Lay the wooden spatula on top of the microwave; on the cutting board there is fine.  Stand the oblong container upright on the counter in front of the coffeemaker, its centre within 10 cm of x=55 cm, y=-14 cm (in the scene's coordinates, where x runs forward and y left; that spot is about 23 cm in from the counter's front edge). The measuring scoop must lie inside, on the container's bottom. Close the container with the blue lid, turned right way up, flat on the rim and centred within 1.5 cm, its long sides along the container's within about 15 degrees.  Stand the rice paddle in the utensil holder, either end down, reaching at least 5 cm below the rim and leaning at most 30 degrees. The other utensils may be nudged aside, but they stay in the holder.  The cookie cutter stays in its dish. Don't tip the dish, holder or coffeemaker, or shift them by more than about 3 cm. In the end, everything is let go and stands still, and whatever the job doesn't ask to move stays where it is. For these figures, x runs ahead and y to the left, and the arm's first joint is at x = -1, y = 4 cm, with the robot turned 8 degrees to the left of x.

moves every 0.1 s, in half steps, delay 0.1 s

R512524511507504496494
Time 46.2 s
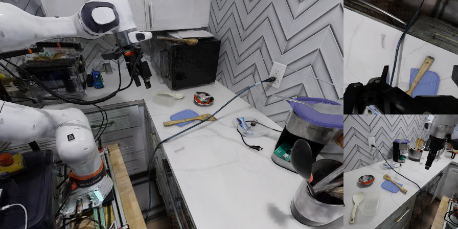C535 R470579410523596485442526577088e365533342

R523546524513508489494
R533568533520512487489
R531580539522516485494
R529582539525518484489
R529582539525518482494
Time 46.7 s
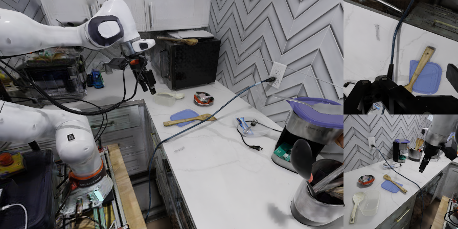C535 R477589416530595493447523582075e365533342

R532580537525518482489
R532578535525518482494
R535578534525518482489
R537578532525520484494
R539578533523520483489
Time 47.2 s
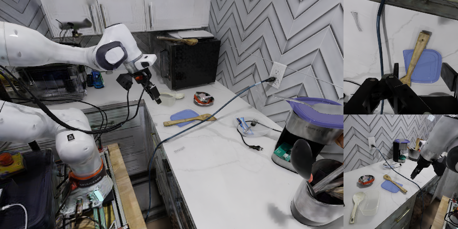C535 R483604424541591505457515589057e365533344

R541580533523520483494
R541576533522518485489
R538570530519516488494
R533560525517516492495
R525540517511512497500
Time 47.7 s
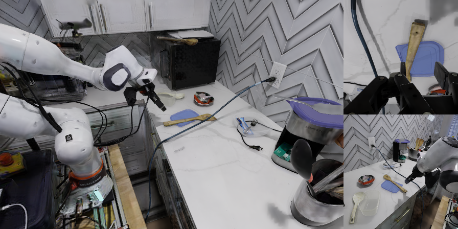C535 R489617430552585512466507594045e367530351

R521532516509510496494
R519526515509508496494
R517526513509508496495
R516526510509508498500
R515524508507508498500
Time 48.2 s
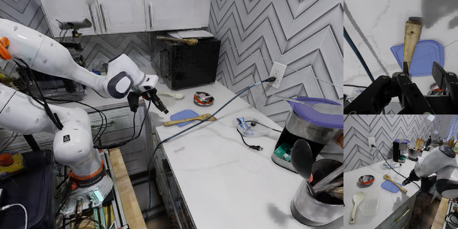C535 R491621432555582515469504595039e371527358

R515522508507508498500
R515522508507508498500
R515522506507508498500
R514516503504506499500
R510512501502506500500
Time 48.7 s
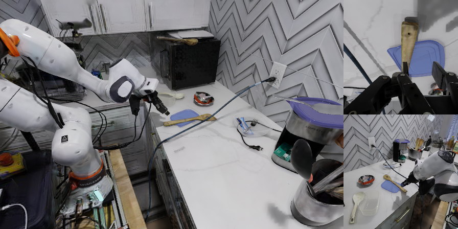C535 R493624434557581516471501596039e373525362

R508506500
R506504501
R506502501
R508500502
R508500502
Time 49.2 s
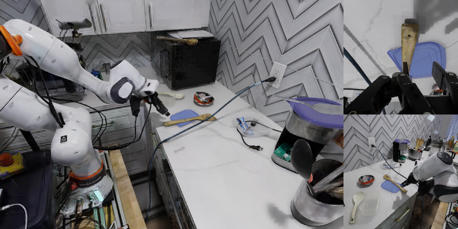C535 R493625434557581516472501596039e374525364

R506500501
R503500503
hold
hold
hold
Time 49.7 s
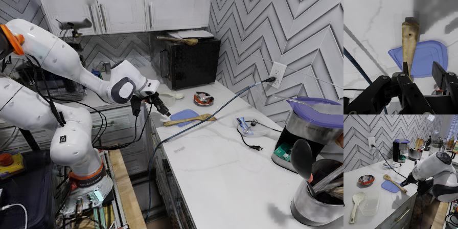C535 R494625434557581515473500596039e374525365

hold
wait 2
R501524494
R503544488
R503548486
R502554484
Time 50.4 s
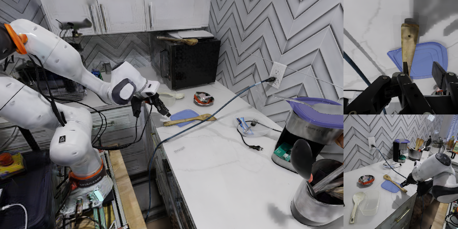C535 R494629434557581516473500596039e376524368

R502550486
R499546487
R499540487
R499532489
R498526491
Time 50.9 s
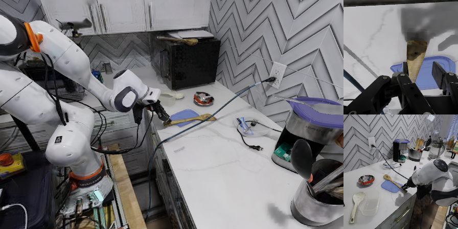C535 R495636432557581516474500596039e381522374

R498524491
R498524491
R496526491
R496524493
R496518493
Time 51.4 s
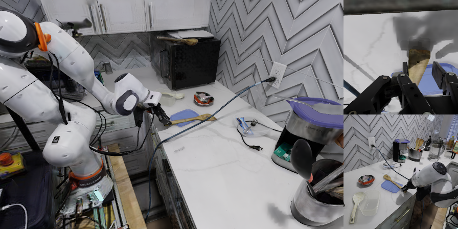C535 R495640432557581516474500597039e384522378

R496512493
R496508493
R496506493
R496504493499498498460
R498502493500498500460
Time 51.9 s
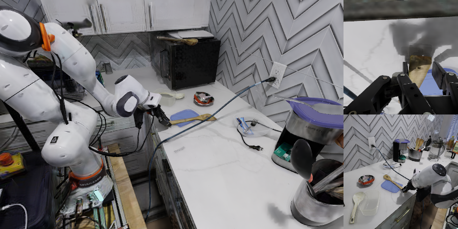C535 R495641432556581516473500596037e386522379

R499500496500498500462
R501498496500500500472
R500498498500500500473
R500498500500500500473
R500498500500500500473
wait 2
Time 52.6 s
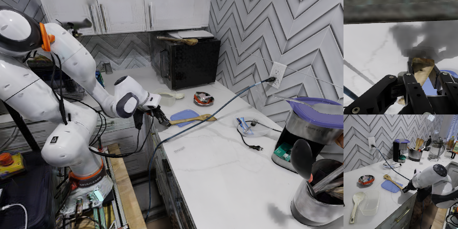C535 R495641431557581516473500596027e386521379

hold
hold
hold
hold
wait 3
R501450502
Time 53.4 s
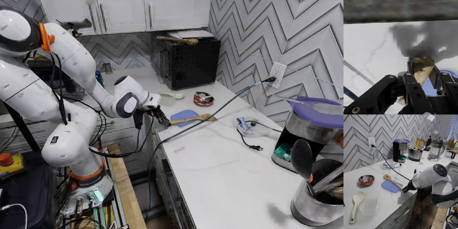C535 R495641431557581516473500596027e384522376

R500402508
R501360519499496498490
R501334529499492496490
R501338537500488494490
R504350540500486494490
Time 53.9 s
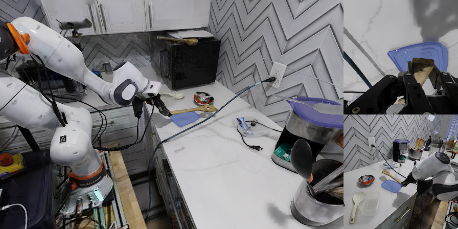C535 R496620435556581518471499596027e377523363

R505378545499482496490
R508400548499480498490
R511416552500478500490
R512424557500478502490
R513426561500476502490
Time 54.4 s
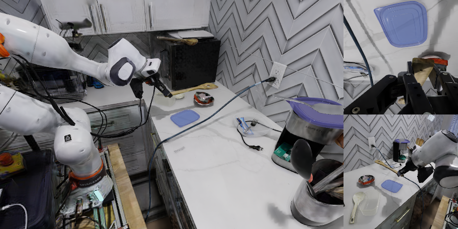C535 R497599443558577525461499592027e373526354

R516428568500476502490
R517430570500474502490
R517432572500474502490
R518432573499474504490
R518432575499474504490
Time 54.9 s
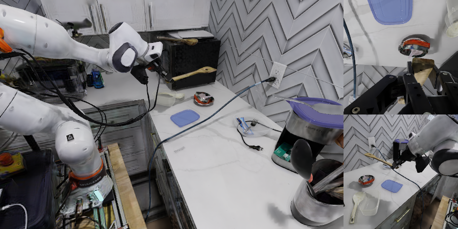C535 R499585453557575534449500586027e378523352

R517432577499474504490
R517430579501474502490
R517432579501474502490
R517432579501472502490
R518432581500472502490
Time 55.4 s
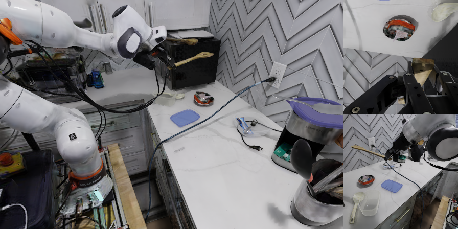C535 R501570464553573542438500578027e386520352

R520432584500474502490
R520436590499476504490
R521440594501476504490
R522446599501476504490
R525452603501478504490
